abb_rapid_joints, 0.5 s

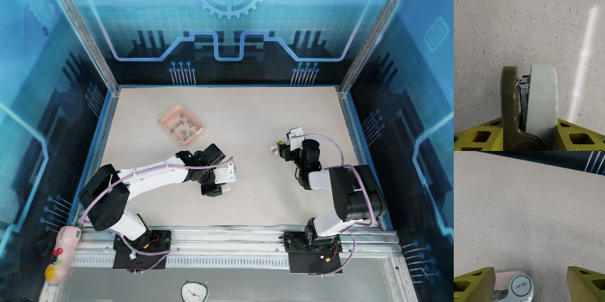R joints 6 90 22 43 -6 -10, 383 -245 78, 89 20 -41, 27 -96 10, 53. L joints -50 88 54 -38 11 28, 184 38 68, 6 -35 -94, -99 -17 0, 31. Camera -169 -1 944, 50 1 -86, 1 -100 0
T_ROB_R: MoveAbsJ [5.9,89.6,22.0,43.1,-5.6,-9.8], vmax, fine, tool0;
T_ROB_R: g_MoveTo 52.9;
T_ROB_L: MoveAbsJ [-50.2,88.2,54.4,-37.6,10.6,28.0], vmax, fine, tool0;
T_ROB_L: g_MoveTo 30.7;

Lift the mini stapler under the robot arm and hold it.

T_ROB_R: MoveAbsJ [9.8,92.4,25.6,45.6,-21.2,-25.3], vmax, fine, tool0;
T_ROB_R: g_MoveTo 52.4;
T_ROB_L: MoveAbsJ [-45.0,88.9,68.8,-55.8,16.1,8.6], vmax, fine, tool0;
T_ROB_L: g_MoveTo 25.0;
